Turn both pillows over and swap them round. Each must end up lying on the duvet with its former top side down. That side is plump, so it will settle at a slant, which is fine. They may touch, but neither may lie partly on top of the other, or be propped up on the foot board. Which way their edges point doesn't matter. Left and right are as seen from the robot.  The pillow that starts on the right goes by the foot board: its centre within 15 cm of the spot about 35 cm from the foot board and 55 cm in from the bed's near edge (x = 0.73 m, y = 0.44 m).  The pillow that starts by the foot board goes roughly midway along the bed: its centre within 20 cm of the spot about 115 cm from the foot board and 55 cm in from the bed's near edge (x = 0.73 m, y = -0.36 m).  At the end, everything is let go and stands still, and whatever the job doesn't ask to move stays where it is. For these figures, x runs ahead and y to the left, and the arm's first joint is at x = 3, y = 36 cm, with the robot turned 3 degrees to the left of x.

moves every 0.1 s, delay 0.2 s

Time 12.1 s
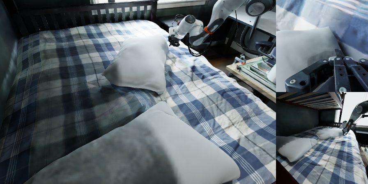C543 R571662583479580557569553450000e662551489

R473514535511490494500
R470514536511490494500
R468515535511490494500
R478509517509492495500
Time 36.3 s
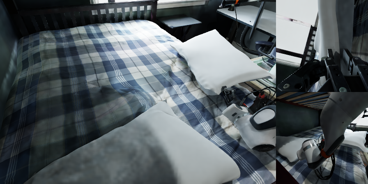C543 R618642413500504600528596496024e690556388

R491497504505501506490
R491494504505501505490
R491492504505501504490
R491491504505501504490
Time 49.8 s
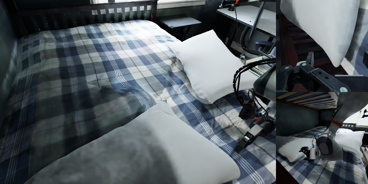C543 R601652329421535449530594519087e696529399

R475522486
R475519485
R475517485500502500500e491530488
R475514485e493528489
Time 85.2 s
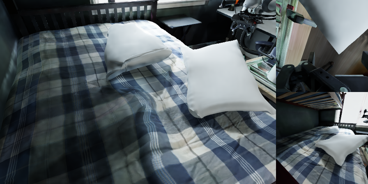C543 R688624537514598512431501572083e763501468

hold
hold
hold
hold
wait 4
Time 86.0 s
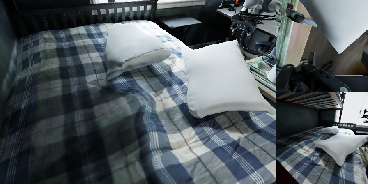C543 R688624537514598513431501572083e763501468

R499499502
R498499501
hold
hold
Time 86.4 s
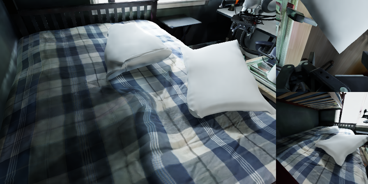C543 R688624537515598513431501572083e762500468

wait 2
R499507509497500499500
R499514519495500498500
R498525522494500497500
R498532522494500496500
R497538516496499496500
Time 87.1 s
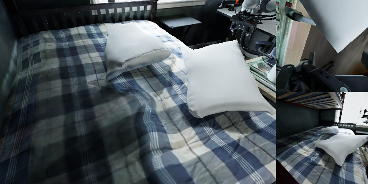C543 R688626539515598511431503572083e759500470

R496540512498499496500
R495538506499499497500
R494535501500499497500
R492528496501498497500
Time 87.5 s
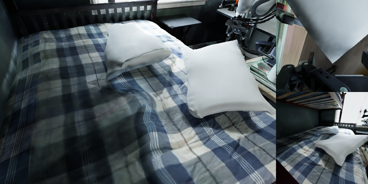C543 R687636542516598505432507573083e742497474

R490523492501498498500
R488516482500499499500
R488512475499501500500
R488507465497503500500
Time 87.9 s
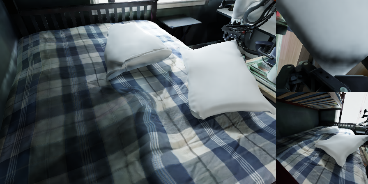C543 R684643541520598506431509572083e724496473

R487506453496505501500
R489505442494506500500
R489503434493507501500
R491501440492505502500
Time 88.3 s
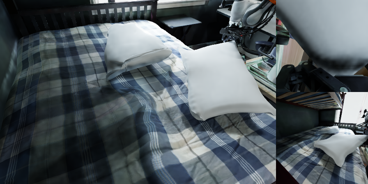C543 R681646535523597507434510574083e721496472

R491499439492506502500
R491498438492506502500
R491498442492505501500
R490498440493505501500
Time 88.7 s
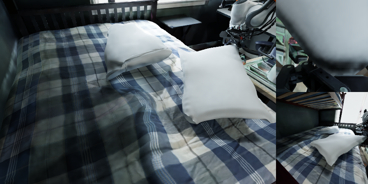C543 R679646524525597503438514577083e725496472

R489498437493506501500
R490499441493506501500
R488499439492506502500
R488498437492507502500
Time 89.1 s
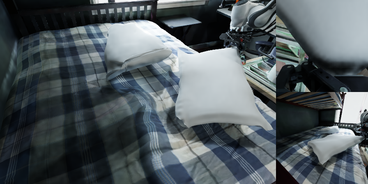C543 R676646511526596499443516580083e729495472

R489498442493506502500
R488497440494506502500e513500501
R487497439494507501500
R489497445494506501500
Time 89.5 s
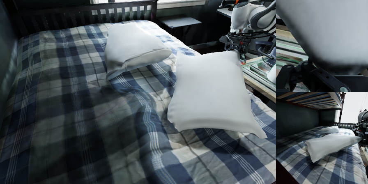C543 R673646500526596496446518583083e730495472

R488497445495506501500
R487497444495507502500
R489497448495506502500
R486497446495506502500
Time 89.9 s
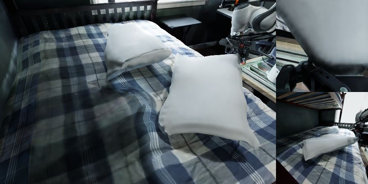C543 R669646488526596493451520585083e729495470

R484497444495507502500
R485497449496506502500
R484498449496506502500
R482498450497507502500
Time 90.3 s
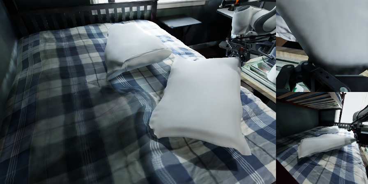C543 R665646475526596489456521587083e727495469

R483499458497506503500
R482500461498505502500
R482500466498505502500
R481501469499505502500
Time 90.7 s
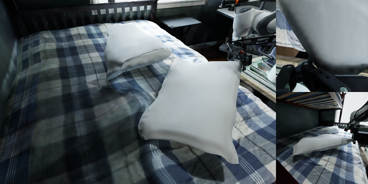C543 R662646463525596486461523589083e725495467

R483501475499504502500
R484501478500503502500
R486500481500503502500
R486500483499503502500
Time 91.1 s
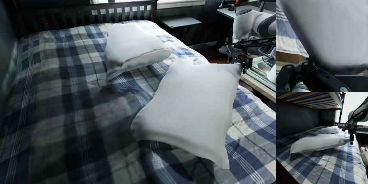C543 R658646455524596484464524590083e722495465

R487500484499503502500
R487500485499502502500
R487500486499502502500
R487500485499502503500
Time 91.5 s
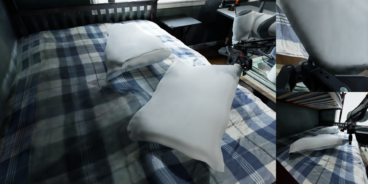C543 R657646451524596483466524591083e720495463

R488500487500502503500
R490500490500502503500
R491499492
R492499493
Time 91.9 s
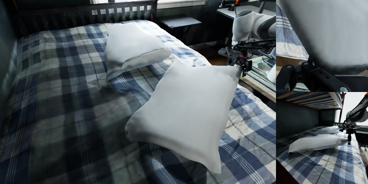C543 R655646449524596483467524591083e719495462

R492499494e498500494
R492499494e498500494
R493499496
R496500500
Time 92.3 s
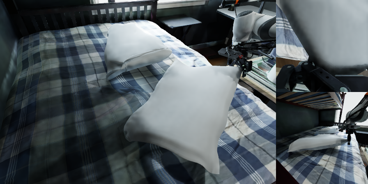C543 R655646448523596483468524591083e719495461

R498500502
R499499503
R500499502
R500499502
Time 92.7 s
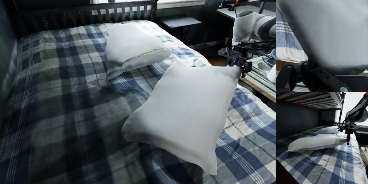C543 R653646446521596483468523592083e718495460

hold
hold
hold
hold
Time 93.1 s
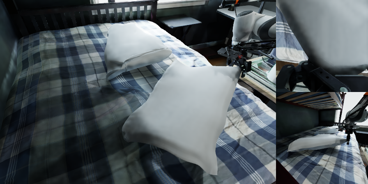C543 R653646447521596483468524592083e719495460

hold
R508492502
R514483504
R516468506
R518454505
R517441501
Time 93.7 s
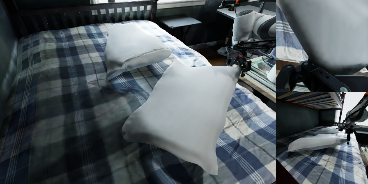C543 R653645448521596483466523591083e721495461

R515434499e577504522
R512429499e573507512
R510428502
R508429503
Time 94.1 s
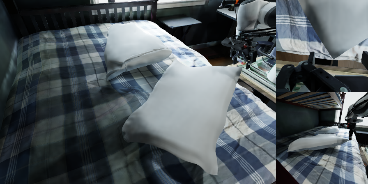C543 R655627449521596481466525591083e737495468

R506430503
R507451504502502498500e530506494
R508472504503502498500e517503492
R509491503503502497500
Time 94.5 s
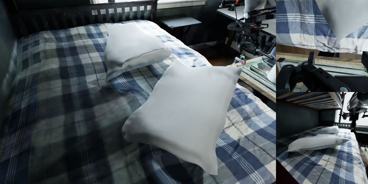C543 R654609449520596480466526590083e750497468

R509500501502502496500
R508502500501502496500
R508502500500502497500
R506502500500502497500
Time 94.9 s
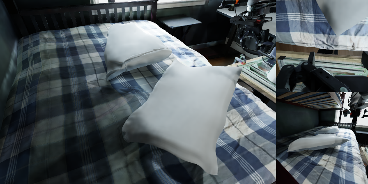C543 R655604450519597482465524591083e754497467

R504501499
R502501499
hold
hold
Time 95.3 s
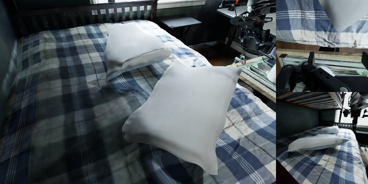C543 R656604450521596482467525591083e754497467

hold
hold
hold
hold
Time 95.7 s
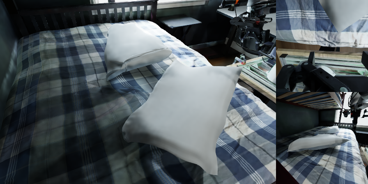C543 R656604450522596482468525591083e754497467

hold
hold
hold
hold
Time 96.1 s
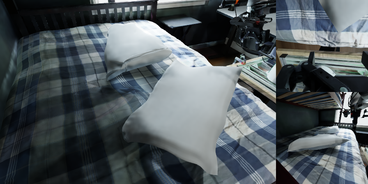C543 R656604450522596482468525591083e754497467

hold
hold
hold
hold
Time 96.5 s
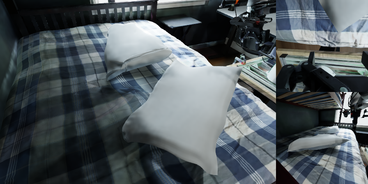C543 R656604450522596482468525591083e754497467

hold
hold
hold
hold
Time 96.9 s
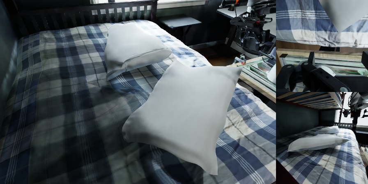C543 R656604450522596482468525591083e754497467

done
